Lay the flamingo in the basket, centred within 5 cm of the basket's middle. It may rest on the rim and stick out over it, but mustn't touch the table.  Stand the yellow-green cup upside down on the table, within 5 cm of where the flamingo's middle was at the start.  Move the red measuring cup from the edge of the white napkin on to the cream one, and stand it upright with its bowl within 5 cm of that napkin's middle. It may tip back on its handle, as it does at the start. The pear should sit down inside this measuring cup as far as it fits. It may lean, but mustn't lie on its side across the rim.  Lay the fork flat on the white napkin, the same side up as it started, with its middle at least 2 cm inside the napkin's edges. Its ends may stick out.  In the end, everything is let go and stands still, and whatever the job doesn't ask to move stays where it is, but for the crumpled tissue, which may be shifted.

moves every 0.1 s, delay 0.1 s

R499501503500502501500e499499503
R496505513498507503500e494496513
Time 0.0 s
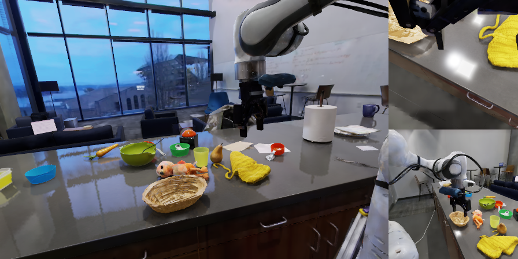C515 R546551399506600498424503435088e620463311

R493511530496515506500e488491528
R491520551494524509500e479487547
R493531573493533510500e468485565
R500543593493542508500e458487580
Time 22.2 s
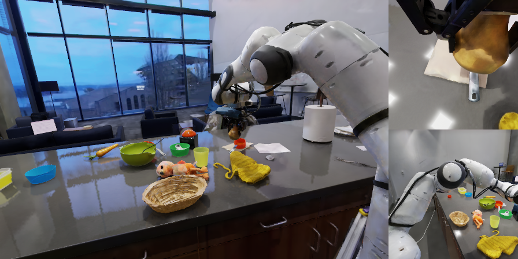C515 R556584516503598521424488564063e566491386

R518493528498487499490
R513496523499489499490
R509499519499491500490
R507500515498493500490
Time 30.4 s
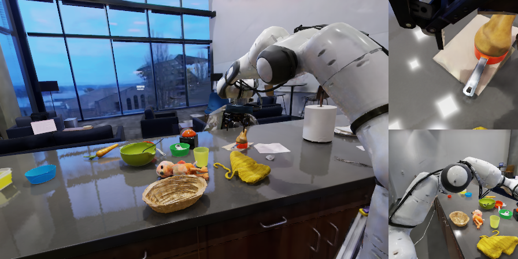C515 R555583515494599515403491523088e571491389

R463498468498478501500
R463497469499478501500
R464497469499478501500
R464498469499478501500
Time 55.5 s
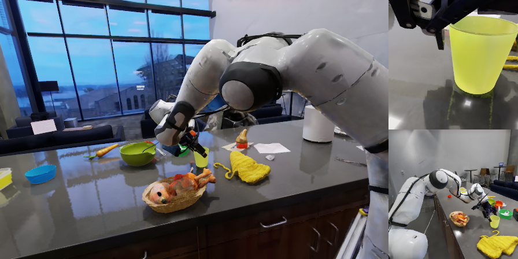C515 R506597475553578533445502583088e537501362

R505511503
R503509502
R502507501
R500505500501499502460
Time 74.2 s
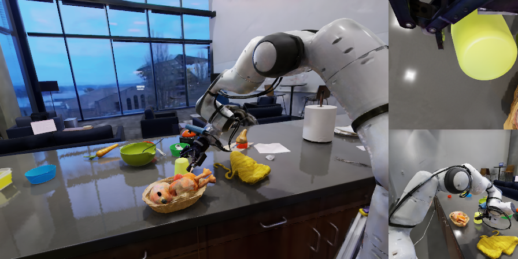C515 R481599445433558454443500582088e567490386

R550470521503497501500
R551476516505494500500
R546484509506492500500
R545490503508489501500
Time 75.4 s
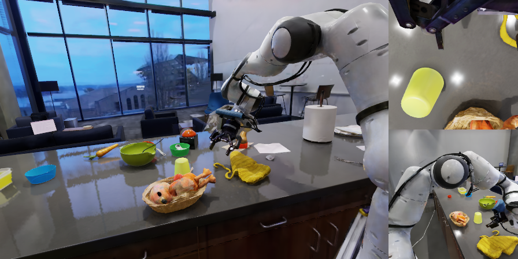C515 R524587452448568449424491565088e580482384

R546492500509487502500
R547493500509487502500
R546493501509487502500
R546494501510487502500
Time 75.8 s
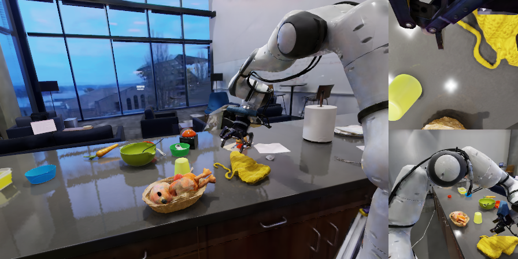C515 R539585452454572448417487555088e583479382

R547494501510486502500
R545494501510486501500
R546494501509486501500
R546494501509486502500
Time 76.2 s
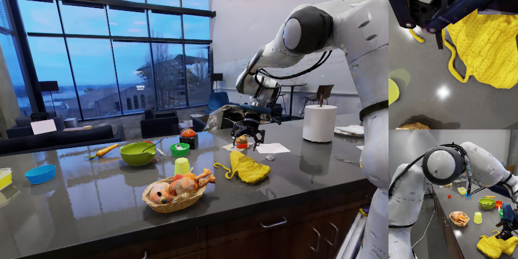C515 R553583452461577449411484543088e586477380

R545494501509486502500
R546495502510486502500
R547495502510486502500
R545496502510486502500
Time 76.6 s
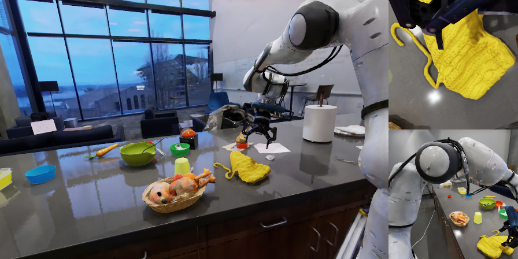C515 R568582452468580450407481531088e589475379

R546497503510487502500
R546498504511486501500
R545499506511487501500
R546500507512486501500
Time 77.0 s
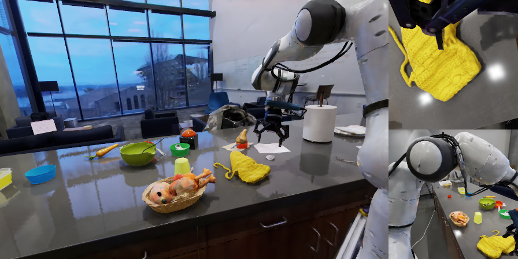C515 R582581451473583452404480518088e592473376

R546501508512486501500
R546501508512486501500
R547502508512486501500
R547502508512486501500
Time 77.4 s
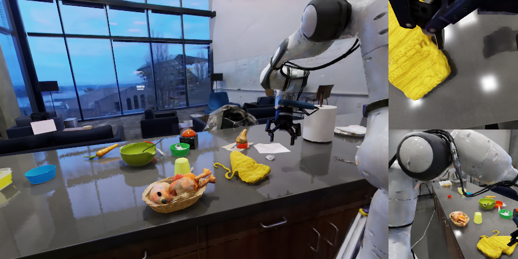C515 R596580452479587456402479505088e595471374

R546501508512486501500
R547501508512486501500
R547500509512485500500
R546500509512485500500
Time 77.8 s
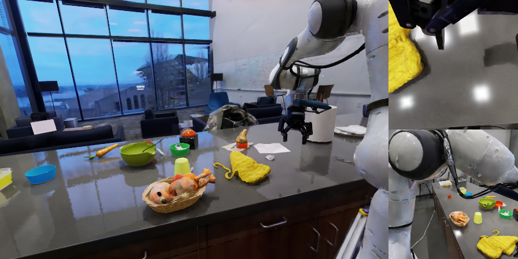C515 R611581452484590460402480493088e598470372

R547500509512485500500
R548500509512485500500
R547500509512485500500
R548500509512485500500
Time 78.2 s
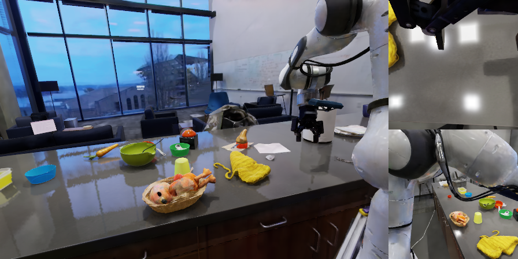C515 R625581452489593466404481479088e601468370

R548500509512485500500
R548499509512485500500
R548499510512485500500
R549499510512485500500
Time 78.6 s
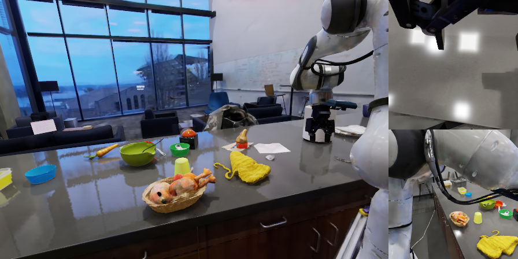C515 R639581452493596473407483467088e604468369

R548498510512485499500
R550498510512485499500
R550498510512484499500
R549498510511484499500
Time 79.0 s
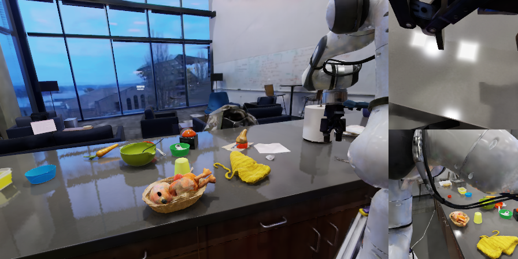C515 R653582453495598480412486455088e607467368

R550498511511484498500
R550498512511485498500
R548499513511486498500
R536500513509489499500
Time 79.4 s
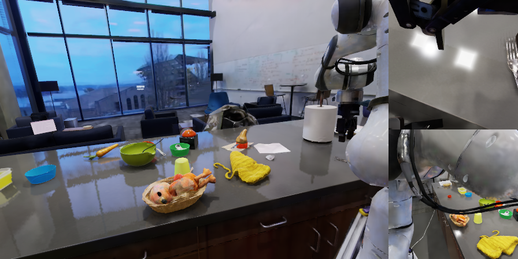C515 R667581452498599487418491444088e610467368

R532501514509490499500
R528502515508490499500
R527503516507491498500
R526503516507492498500
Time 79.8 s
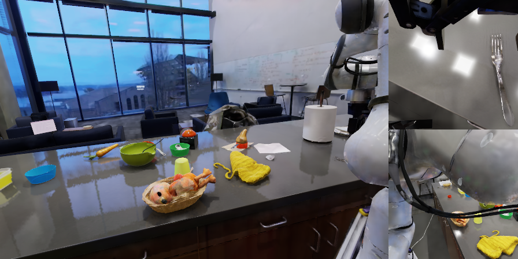C515 R675580452498600493422494437088e612467367

R524502516506493498500
R522502516506493498500
R521501516505494498500
R520501517505494498500
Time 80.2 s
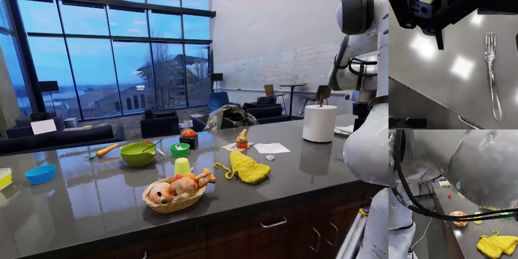C515 R679581452499600496425496434088e613468368

R520500517505494498500
R520500518505494498500
R517500518504495498500
R515500518504496498500
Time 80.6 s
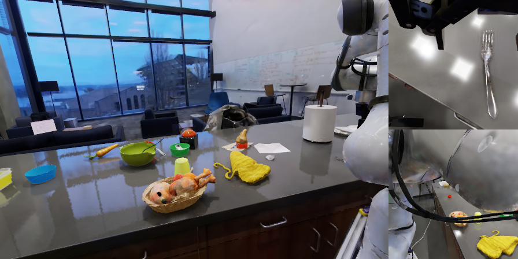C515 R682581452499600497427497432088e613468368

R513500518504497498500
R512500518504497498500
R512499518504497498500
R512499517503497498500
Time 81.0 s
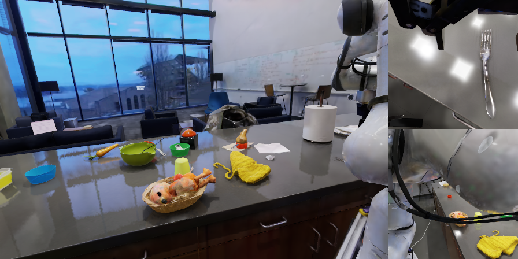C515 R683581452499600498427498432088e614468368

R510500514502497498500
R508501510
R504501506
R502500502
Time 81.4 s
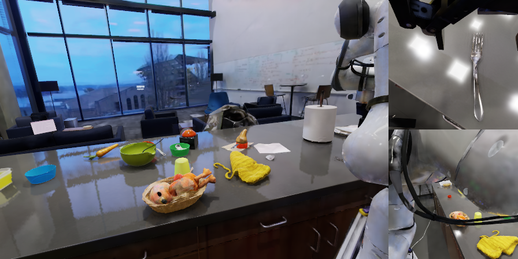C515 R685581456500600500429500430088e614469371

hold
R499498498
R498498498
R498499498
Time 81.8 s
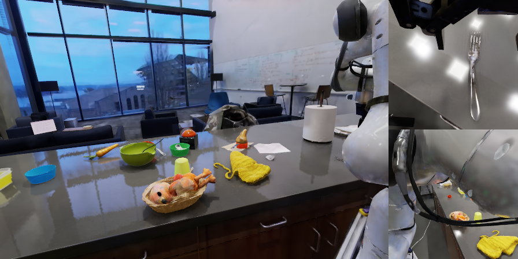C515 R686581457501600500429501430088e614470372

R497499498
R497499498
R497499498
R497499498
R497499498
R497499498
R497499498
R497499498
R497499498
R498500498
R498500499
hold
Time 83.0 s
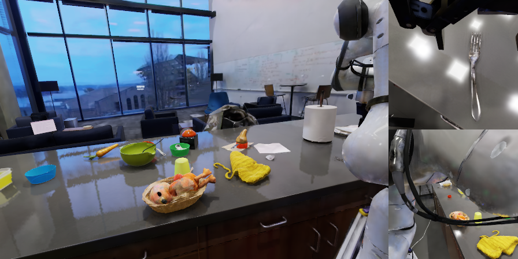C515 R686581456501600500429501430088e614470371

hold
hold
hold
R503513502500500500462
R507525502500499500462
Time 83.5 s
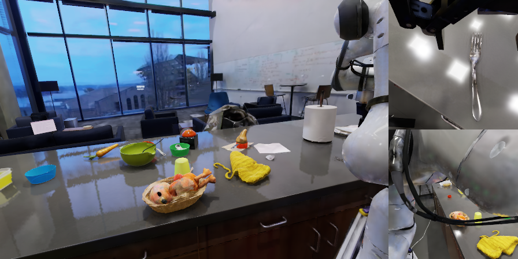C515 R685581456500600500429500430087e614470371

R512539504500499500464
R518549506500499499474
R521552507500499499484
R519543507500499498494
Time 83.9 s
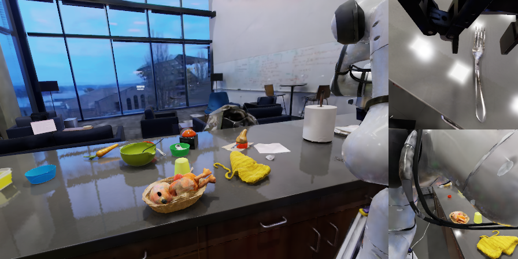C515 R686589456499600500429500429053e614472374

R517537507
R514530509
R512526509
R512524509
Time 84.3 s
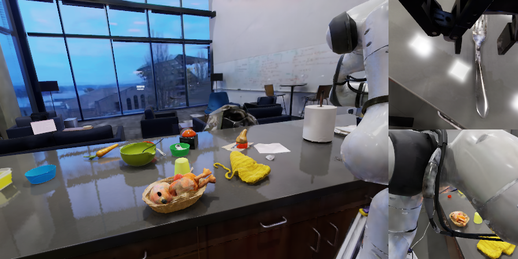C515 R688599455500600500429499429050e616476380

R512522508
R512520508
R511518508
R511517508
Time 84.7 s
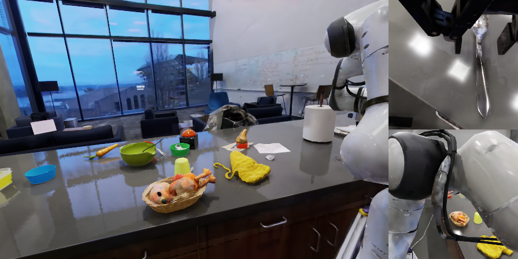C515 R688603455500600500429500429050e616478382

R511517508
R511516508
R510515508
R510512508
